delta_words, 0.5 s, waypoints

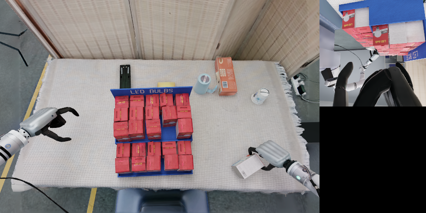R 429 804 86, -39 85 -34, -48 12 87, 57, tips -35 89 124, -48 136 137, -41 83 78, -53 81 63, -67 76 50. L -318 604 179, 86 50 -11, 13 -2 99, 82, tips 33 77 133, 49 146 142, 41 79 82, 51 81 63, 66 81 50. Camera 872, 0 92 40, 100 0 0

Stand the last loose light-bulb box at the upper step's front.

R left 28 up 47 near 5 tipaway 34 ccw 20 tipright 17 close 18t500500500i500501500r500500500l500500500 L right 0 tipaway 0 open 6t500501499i500500500
